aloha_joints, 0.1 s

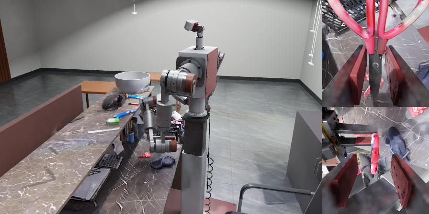R joints 105 -106 -70 -96 35 126 1, 295 -97 271, -16 79 -59, -3 -61 -79, 35. L joints -94 -94 151 -113 -20 86 45, 299 -14 218, -3 -59 -80, -94 29 -19, 18. Camera -429 1654 1043, 36 -87 -34, -93 -38 0
[-1.642, -1.636, 2.628, -1.977, -0.350, 1.504, 0.793, 0.21, 1.835, -1.843, -1.219, -1.683, 0.617, 2.192, 0.017, 0.42]

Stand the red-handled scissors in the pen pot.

[-1.642, -1.636, 2.628, -1.977, -0.350, 1.504, 0.793, 0.05, 1.817, -1.805, -1.288, -1.669, 0.681, 2.135, 0.071, 0.43]
